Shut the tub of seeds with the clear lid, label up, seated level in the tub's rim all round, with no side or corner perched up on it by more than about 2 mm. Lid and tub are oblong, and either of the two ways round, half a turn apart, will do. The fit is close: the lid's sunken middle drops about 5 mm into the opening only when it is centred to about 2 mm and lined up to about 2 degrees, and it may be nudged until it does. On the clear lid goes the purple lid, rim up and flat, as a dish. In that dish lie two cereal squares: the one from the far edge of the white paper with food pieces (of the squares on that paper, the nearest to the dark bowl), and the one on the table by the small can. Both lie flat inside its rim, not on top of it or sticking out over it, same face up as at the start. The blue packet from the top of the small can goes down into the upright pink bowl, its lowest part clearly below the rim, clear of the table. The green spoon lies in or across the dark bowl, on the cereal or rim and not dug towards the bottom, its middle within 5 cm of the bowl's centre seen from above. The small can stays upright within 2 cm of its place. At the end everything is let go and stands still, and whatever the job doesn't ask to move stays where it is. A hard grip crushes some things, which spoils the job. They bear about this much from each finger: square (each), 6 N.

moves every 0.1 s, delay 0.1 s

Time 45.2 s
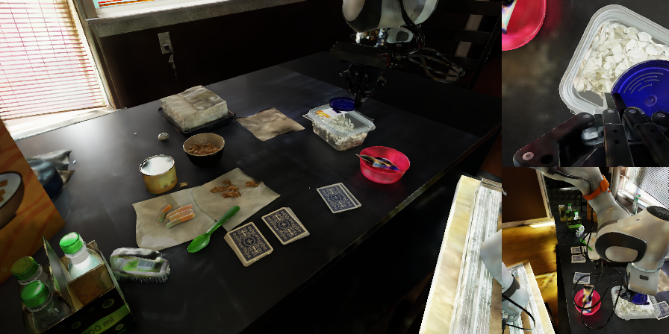C537 R572593438500600500425500566004e595454349

R501502503
R500502503
R500502503
R500502503
R499501503
R499500503
R499500502
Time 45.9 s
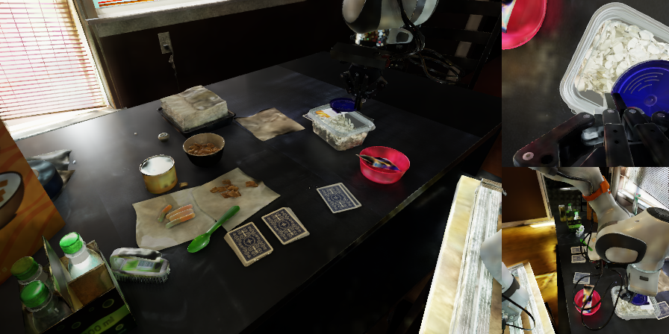C537 R572594438500600500425500566004e595454349

hold
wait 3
R498507499
R496513499
R495517499
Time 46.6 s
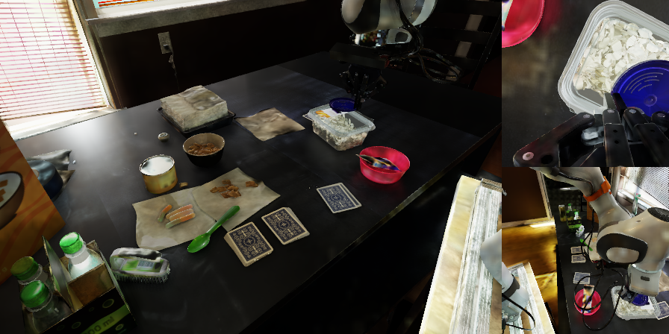C537 R572595439501600500425501566004e594455350

R494517500
R494516500
R496514501
R496512502
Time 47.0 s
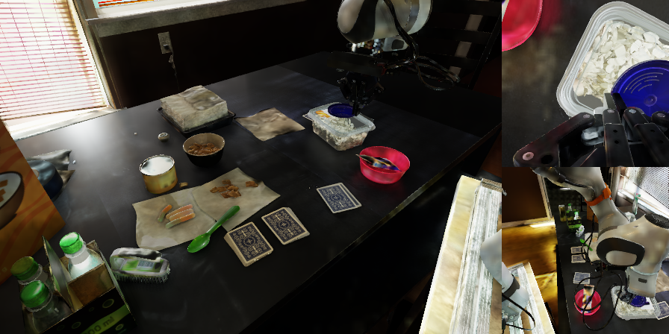C537 R571599438502600500425502566004e591456352

R497509502
R497509502
R498509501
R498507501
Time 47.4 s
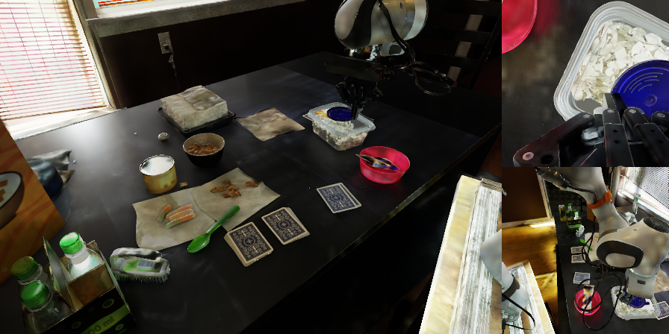C537 R571602438503600500425502566004e589458353

R499505501
R499503501500499503515
R499502502500499503515
R499501501500499503513
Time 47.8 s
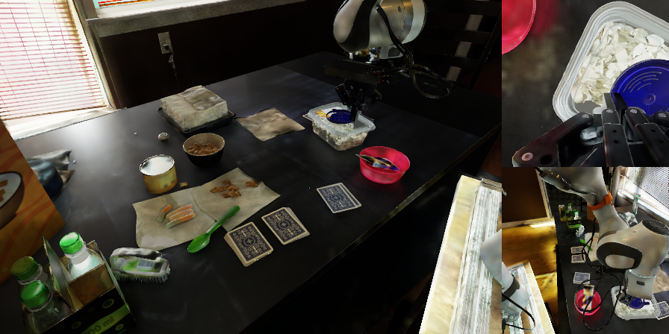C537 R571603438502600500425501566014e589458354

hold
hold
hold
hold
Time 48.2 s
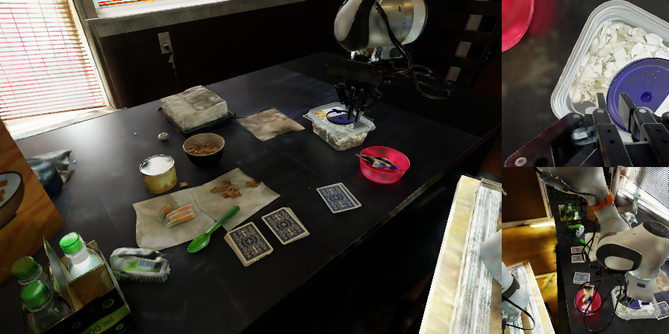C537 R571603439500600500424500565018e589458354

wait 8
R497481498
R495462497
R474461486499494500500
R455464473499489499500
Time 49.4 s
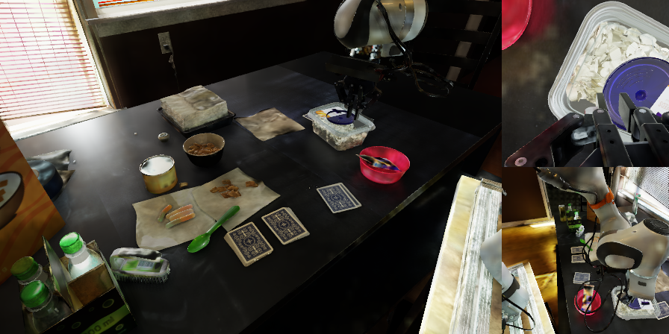C537 R569598439499600501423499564018e590457352

R439476462499485499512
R432487456499484498512
R432495454498483498509
R435498455499483497500
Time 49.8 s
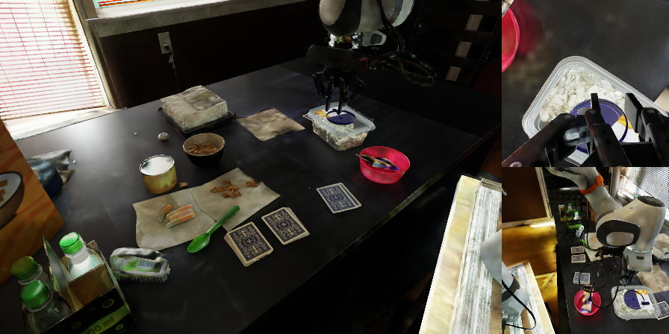C537 R547593430498600501414497550031e590454346

R437497458499483497500
R437497461500483497500
R436496464500483497500
R435498466500483496500
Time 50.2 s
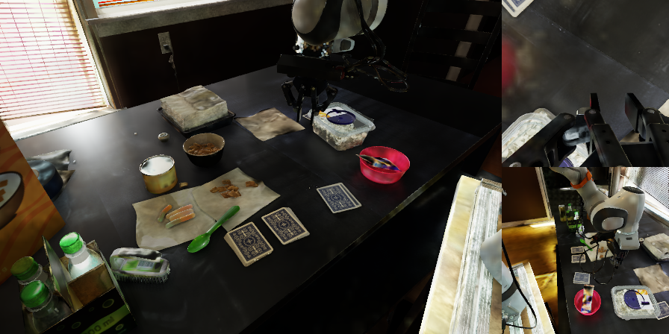C537 R527593417496600500406496533031e585455343

R434500467500483496500
R433501468500482495500
R433502469500482495500
R432502470501482495500
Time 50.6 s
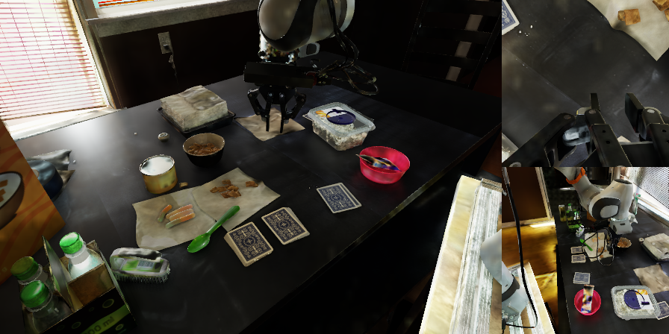C537 R503592404496600499401496514031e578458341

R432502471501481496500
R432503471501481496500
R444514477501484496500
R455525484501487495500
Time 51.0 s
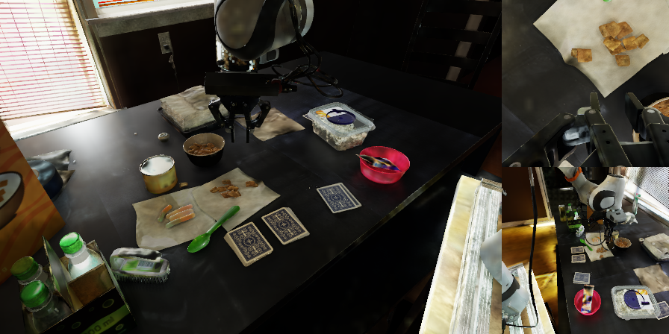C537 R485592394496600499400496499031e570462341

R474533495502491495500
R488536502502494495500
R496526506502497496500
R498514507502498497500
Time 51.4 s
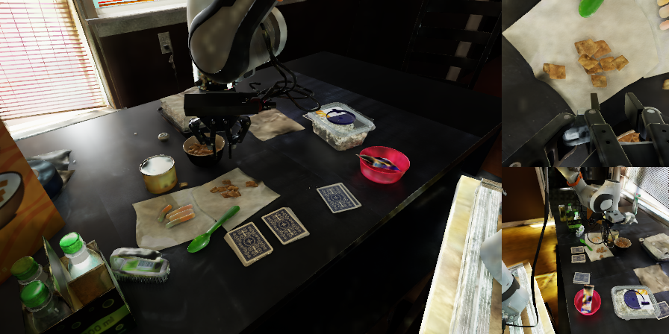C537 R479602391499600498400499492031e563467342

R498504507502498498500
R498499506502498499500
R499498506502498499500
R500499505
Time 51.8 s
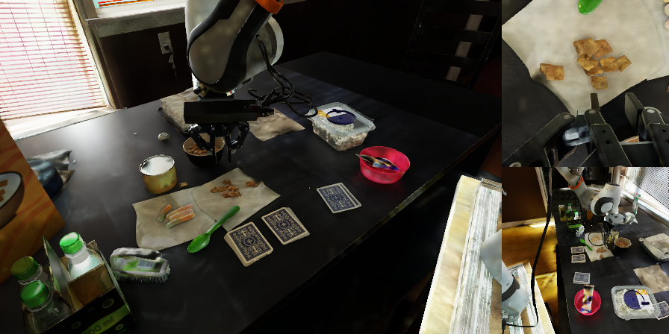C537 R478603392499600498400499492031e561469342

R501499504
R502500504
R502501502
R501501501
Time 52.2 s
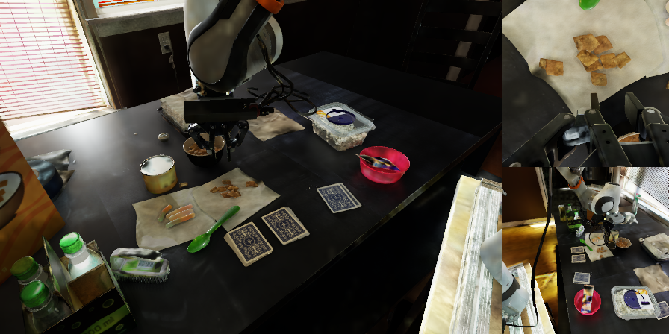C537 R478602393499600500400499490031e561469343

hold
hold
hold
hold
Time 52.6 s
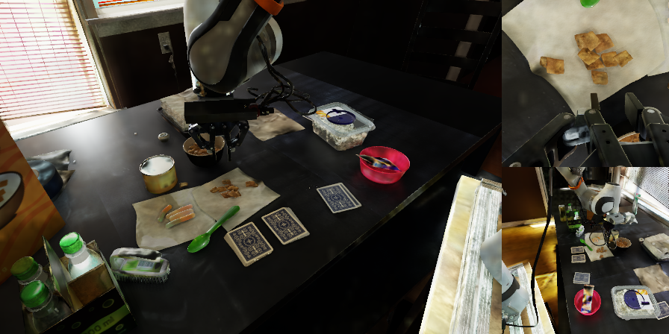C537 R478603393500600500401500490031e561469343

hold
R502513499500494499500
R502524499500488500500
R502525499500487500500
